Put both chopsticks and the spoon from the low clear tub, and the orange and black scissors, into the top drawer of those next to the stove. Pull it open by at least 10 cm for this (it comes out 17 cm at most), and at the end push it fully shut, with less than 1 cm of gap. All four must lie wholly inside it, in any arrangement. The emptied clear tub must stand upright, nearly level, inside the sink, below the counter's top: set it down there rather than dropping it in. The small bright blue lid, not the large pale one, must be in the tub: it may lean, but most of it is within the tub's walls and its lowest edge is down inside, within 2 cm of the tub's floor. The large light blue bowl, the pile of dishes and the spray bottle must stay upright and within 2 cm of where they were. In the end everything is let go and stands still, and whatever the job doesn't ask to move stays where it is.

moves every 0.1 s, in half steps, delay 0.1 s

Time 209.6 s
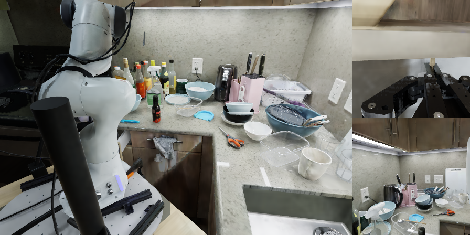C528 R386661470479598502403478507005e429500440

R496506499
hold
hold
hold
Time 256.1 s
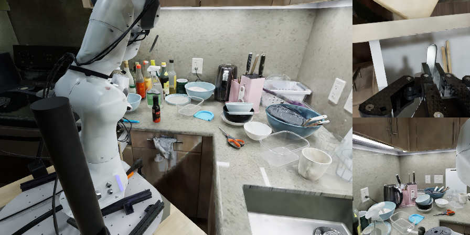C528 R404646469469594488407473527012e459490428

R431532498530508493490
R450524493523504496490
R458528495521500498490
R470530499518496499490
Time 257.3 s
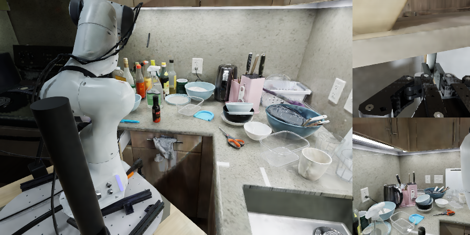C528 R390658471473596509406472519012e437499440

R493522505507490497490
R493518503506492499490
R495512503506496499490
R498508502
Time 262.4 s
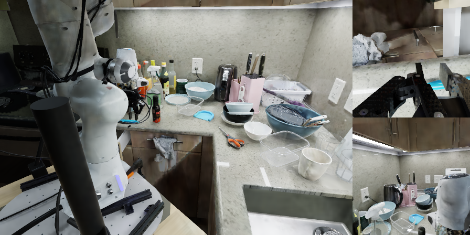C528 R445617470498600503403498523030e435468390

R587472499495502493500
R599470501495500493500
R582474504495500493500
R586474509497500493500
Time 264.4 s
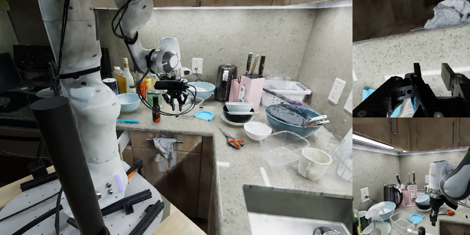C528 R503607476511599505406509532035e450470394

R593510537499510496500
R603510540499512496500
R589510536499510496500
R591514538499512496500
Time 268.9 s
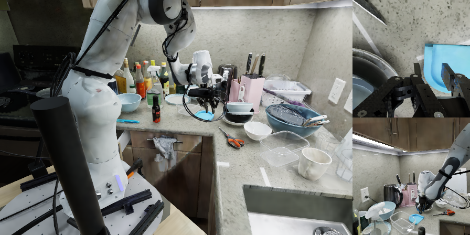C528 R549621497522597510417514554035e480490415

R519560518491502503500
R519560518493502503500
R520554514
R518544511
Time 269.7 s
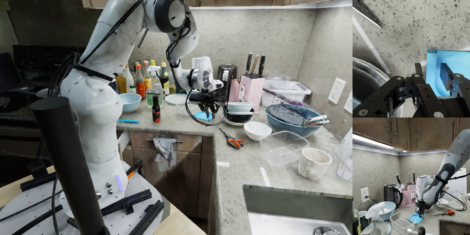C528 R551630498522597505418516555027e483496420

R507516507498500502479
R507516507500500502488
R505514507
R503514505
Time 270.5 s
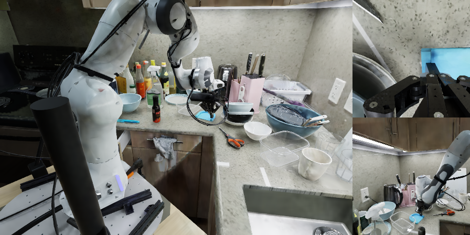C528 R552630499522597505418516555001e484497420

R496512499
R496512499
R497510495
R495508493
R498506489
R498504486
R499498484
R500492480
R505462470496496497500
R509432459491492492500
R514394446486484485500
R515360438485478481500
R508344430485468483500
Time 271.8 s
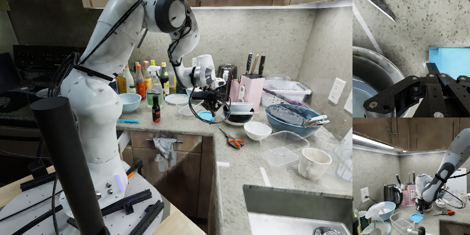C528 R555625496525597502417521551001e482494419

R497344422484460485500
R484370426487452492500
R478396431492448497500
R467426447496446501500
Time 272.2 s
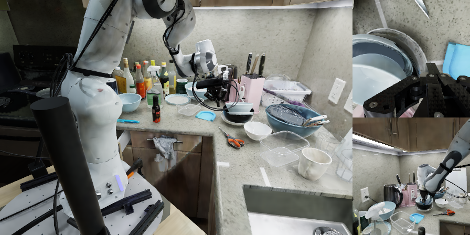C528 R559607491532595500411530533001e476485412

R460446463501444504500
R456462486505444507500
R455470500509444508500
R454474518511446508500
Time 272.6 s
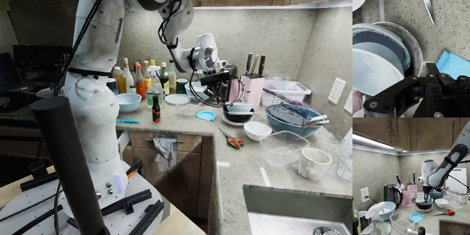C528 R556602488528596506404527508001e474481406

R454476531513446506500
R452478544513446504500
R452484556516446503500
R453490569516446503500
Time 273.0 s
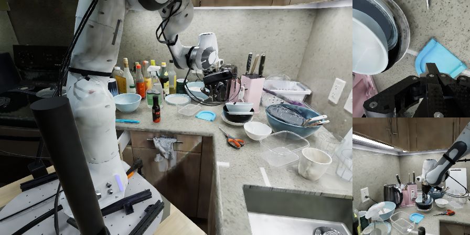C528 R550601494520597517404522483001e475481404

R458496578518448503500
R476494559514462500500
R480494566516464501500
R481496574516462501500
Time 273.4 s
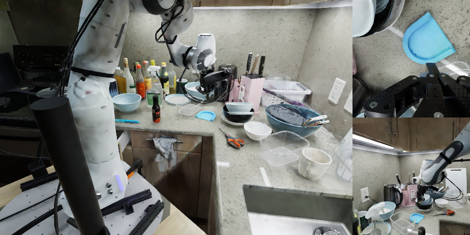C528 R543601503512596525409521464001e477482404

R484494566516468501500
R481496574516466501500
R480498580518464503500
R484496570516468503500
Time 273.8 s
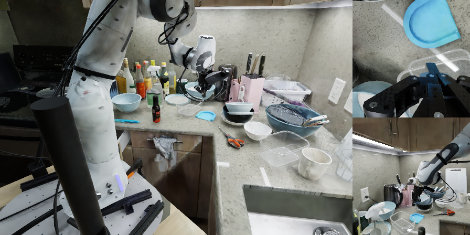C528 R539603514505595532417522449001e482486406

R483496572516466503500
R484496568516466503500
R482496566514468502500
R487494549511476504500
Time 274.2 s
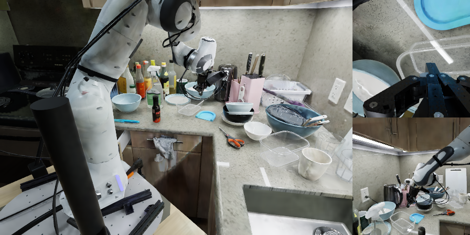C528 R536604524498593538426524438001e488491408

R488494543510478504500
R490492535508480501500
R488490532508480501500
R489488529506482501500
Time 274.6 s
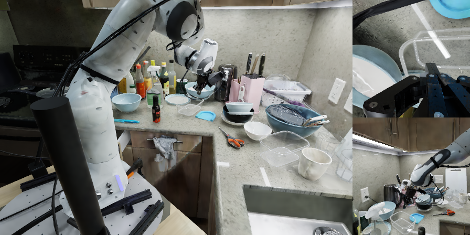C528 R534606531493591541432525431001e492496410

R490488525506484501500
R490488521506486501500
R490488521506486501500
R491490519506486501500
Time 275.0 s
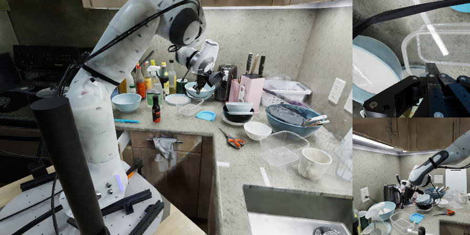C528 R533606534489590542436526428001e494499411

R491488515504488499500
R494486509504492499500
R495486505504494499500
R496484501502494498500
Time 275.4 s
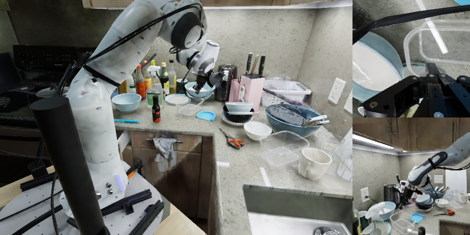C528 R533607536487590543438526426001e495501412

R496484501502494498500
R496484499
R496486499
R496490497
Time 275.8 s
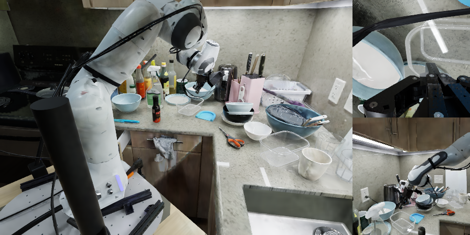C528 R532606537487589543440527425001e495501412

R497492495
R497494493
R499496494
R499496494
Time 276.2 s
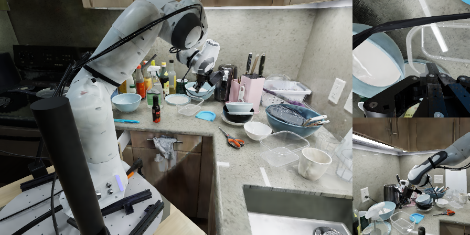C528 R532605537486589544440528425001e495501412

R499496494
R499498494
R499500496
R497502495
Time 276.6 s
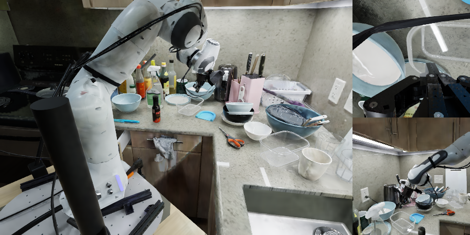C528 R532604537486589544440528425001e495500411

R497504495
R499504496
R501504496
hold
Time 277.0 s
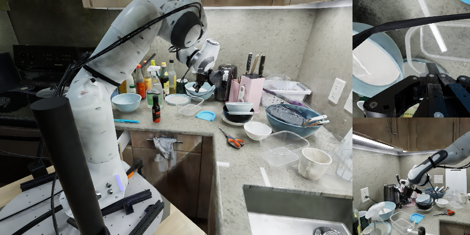C528 R532605537486589543441527424001e495500411

hold
hold
hold
hold
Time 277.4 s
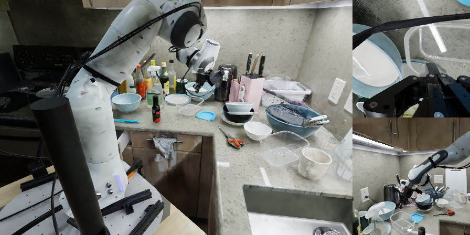C528 R532605536486589543440527424001e494500411

hold
R522494481490498496514
R543490461483496495513
R553486450477494494511
R566494449471492491516
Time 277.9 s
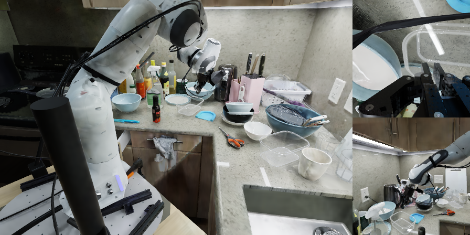C528 R535605533487591539440525424014e494499411

R574508450467490490514
R565518463469490491511
R562540470469490491508
R556554479469490491506
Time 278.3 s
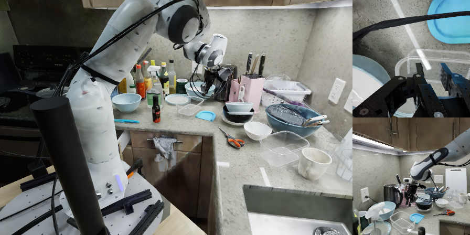C528 R544604523490596526444516418029e493498411

R553564487471490491505
R543570499475494492500
R533570508479496494500
R524564512483498495500
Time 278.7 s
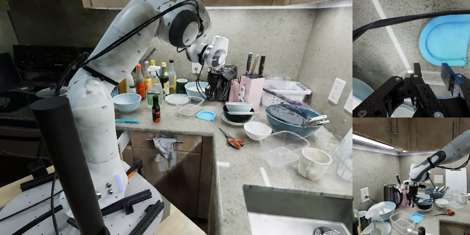C528 R549610518493599513449507414034e493502415

R520556514485498495500
R518548513487498496500
R518542511489498496500
R518540511489500496500
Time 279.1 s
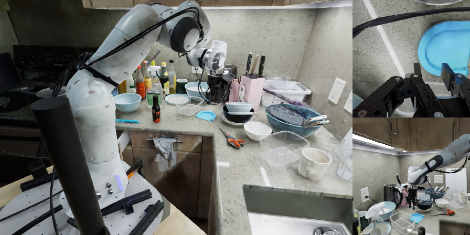C528 R550616518495600506451503413034e494506419

R516538511489500496500
R516540511489500496500
R514536511490500496500
R514532513492500497500
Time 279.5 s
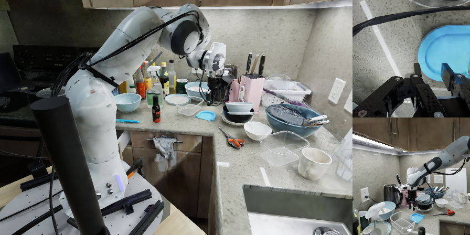C528 R551618518496600503452501413034e494509421

R512526510
R512522510
R510520510
R510520510
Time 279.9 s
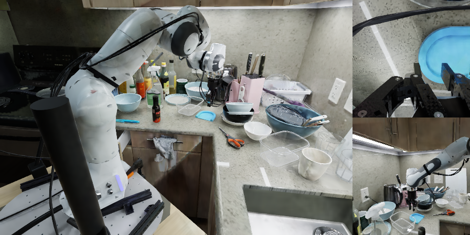C528 R551619518497600502452500412034e494510422

R510518512
R512512512
R510502510
R509496506
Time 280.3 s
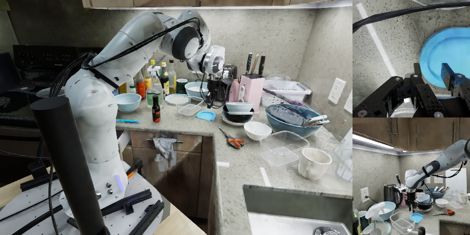C528 R552623519497600500452498412034e495513423

R506492503
R500492500
R496496497
R494498497
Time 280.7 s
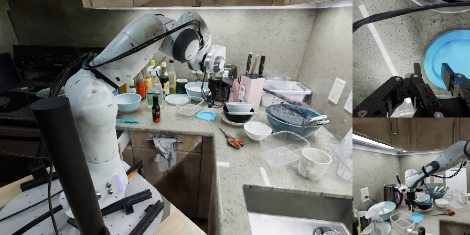C528 R553622519498600500451499413034e495514424

R494500497
R494500497
R495498495
R497500495
R497500495
R497500495
R497498495
R497498495
R499496496
R498496498
R500496498
R500496498
R500496498
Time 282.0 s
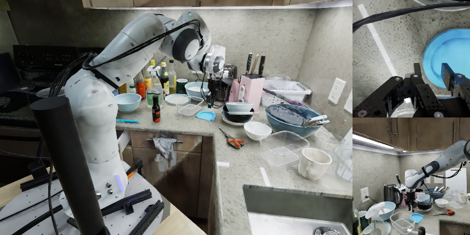C528 R553622519498600500452499413034e495514424

hold
hold
hold
hold
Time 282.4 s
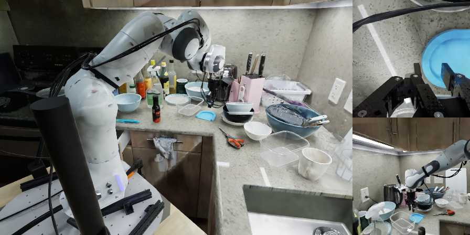C528 R553622519498600500452499413034e495513424

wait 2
R495520505502496502500
R490540508501494504500
R490552508501494506500
R494560511501494506500
R500558514501496506500
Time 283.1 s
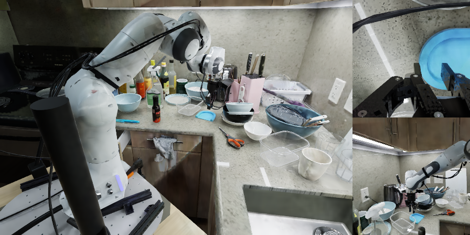C528 R551625518496600499452497412034e495514424

R503552517
R507538517
R511528520
R513520520
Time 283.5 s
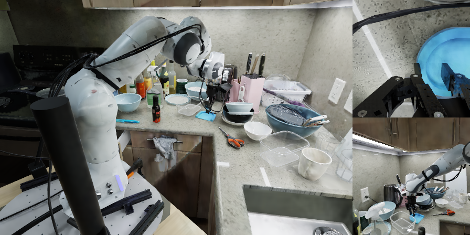C528 R550630517494600498452495412034e496517424

R513514520
R513514520502496500466
R513514520502496500466
R513512519502498500469
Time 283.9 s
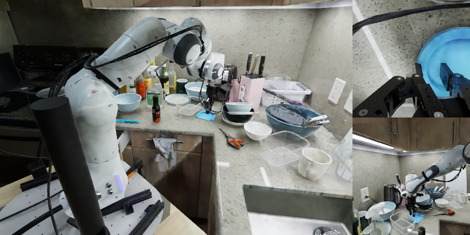C528 R550632518494600498453496412026e497518425

R512506514500498500479
R509502508500500500488
R506502503498500500488
R502502500500500500488
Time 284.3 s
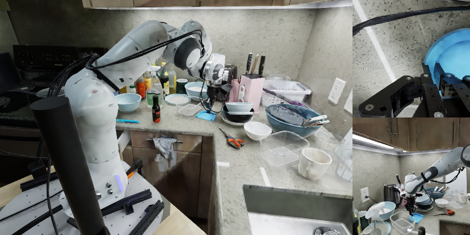C528 R551632520494600499454496411013e497520426

hold
R499502496
R499502496
R499502496
R501474484501494504490
R505446472501486508490
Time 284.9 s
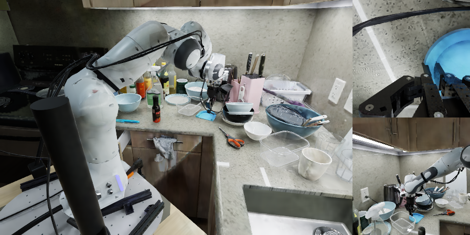C528 R551632520494600499454496411013e497521426

R505416446501486516490
R507386426500490524490
R482358442505498531490
R455342466510504534490
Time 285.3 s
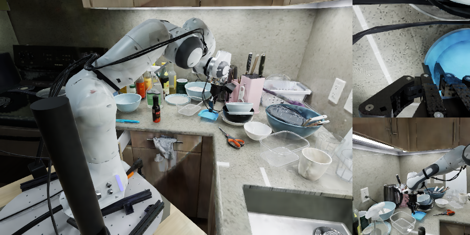C528 R553626514486599499459493409013e499518423

R434364507514506527490
R421394535515508519490
R416422550514508515490
R429448536508506510490
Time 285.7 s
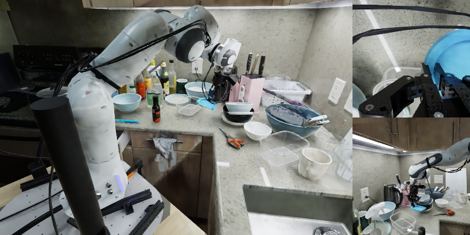C528 R548609517472596508457495410013e499512418

R434460539507510507490
R439464548509512506490
R435464558511514504490
R445466549510512502490
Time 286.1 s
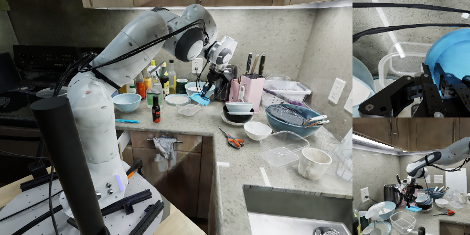C528 R539606525467593514455497411013e498511418

R450472544510512502490
R455478537508512501490
R460480532508510503490
R463482526506510503490
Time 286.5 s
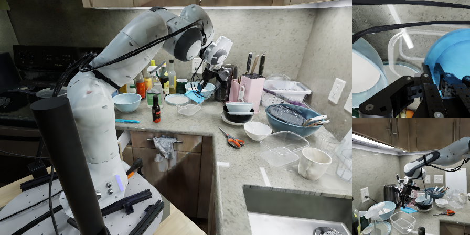C528 R533605533465592521452502412013e497511419

R468482523506508503490
R472482521506508501490
R474484520506508501490
R475484518504508501490
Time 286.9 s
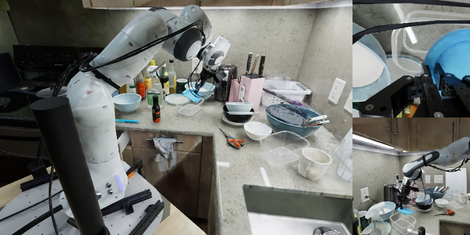C528 R530605536464590524450503413013e497511420

R475484516504508501490
R475484518504506501490
R477484514502506500490
R480484509
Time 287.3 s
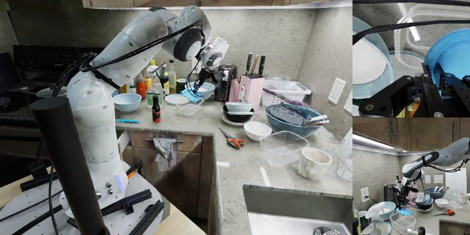C528 R528605538464590527449505414013e496511420

R485482505
R487482504
R487482502
R487482502
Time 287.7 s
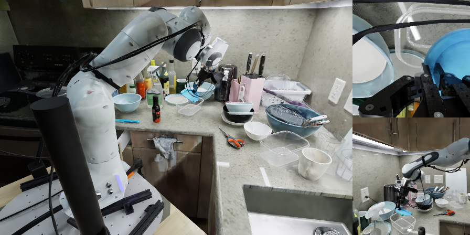C528 R528605539464589527448505414013e496511421

R488484500
R493486495
R498488489
R502492486
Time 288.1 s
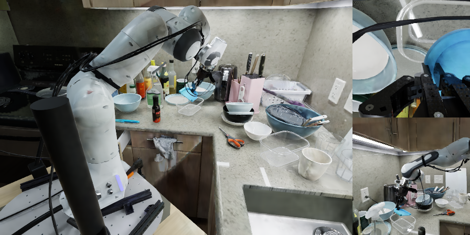C528 R526604541464589528447505416013e496511420

R502494488
R501498492
hold
hold
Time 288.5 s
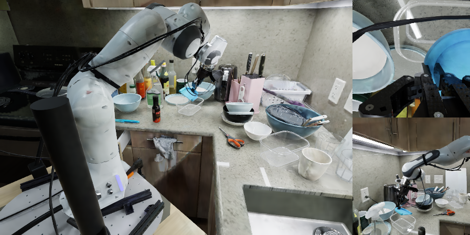C528 R526603539465589528447505416013e496509419

R500502502
R502502502
R502502502
R502502502
R502502502
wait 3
R501532504
R499560504
R499566504
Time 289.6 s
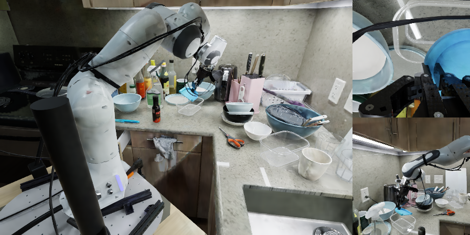C528 R526604539465590527447505415012e496509419

R499576504
R501578504
R503572505
R503568505
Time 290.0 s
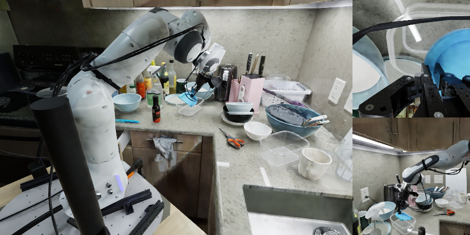C528 R525613539465589527446504416012e497513420

R505556505
R505546505
R505534507
R505526507
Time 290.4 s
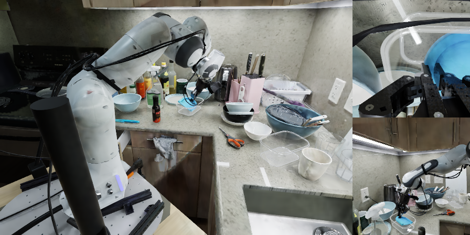C528 R525620538465589527445504416012e499516421

R507520507502496500514
R507516507502496500514
R507514507502496500514
R509512508502496500505
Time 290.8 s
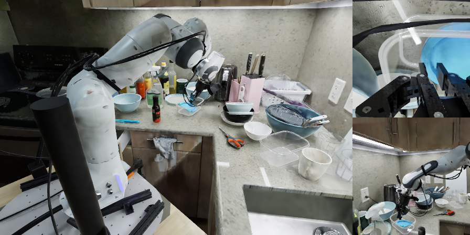C528 R525622538464589527446504416024e499517422

R509512508
R507510507
R503508507
R501504506
